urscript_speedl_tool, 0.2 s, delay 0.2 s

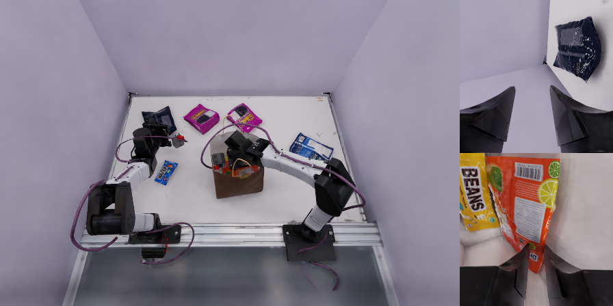R 66 843 451, -21 89 40, -18 -43 88, 21. L -319 790 577, 9 33 94, -3 94 -33, 55. Camera 969, 0 87 49, 100 -1 0

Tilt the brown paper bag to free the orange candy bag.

speedl(in_tool([0.000, 0.002, -0.001, 0.01, 0.03, 0.01]), a=5) # right
rq_move(255) # right
speedl(in_tool([0.000, 0.000, 0.000, 0.00, 0.00, 0.00]), a=5) # left
rq_move(96) # left
